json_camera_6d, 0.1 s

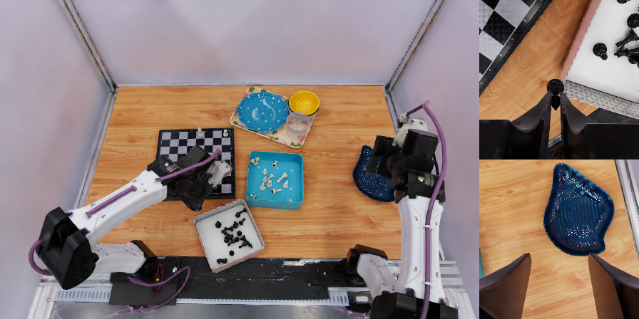R 398 11 842, 21 -30 93, 97 21 -15, 60. L -122 129 911, 24 28 93, 68 63 -37, 9. Camera 958, -2 -51 -86
{"right": {"position": [0.398, 0.011, 0.842], "rotation": [0.155, -0.929, -0.336, 0.966, 0.214, -0.145], "gripper": 0.060}, "left": {"position": [-0.122, 0.129, 0.911], "rotation": [0.689, -0.723, 0.040, 0.683, 0.630, -0.370], "gripper": 0.009}}

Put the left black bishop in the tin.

{"right": {"position": [0.398, 0.011, 0.842], "rotation": [0.154, -0.929, -0.336, 0.966, 0.213, -0.146], "gripper": 0.060}, "left": {"position": [-0.097, 0.170, 0.909], "rotation": [0.769, -0.640, 0.011, 0.585, 0.696, -0.416], "gripper": 0.000}}
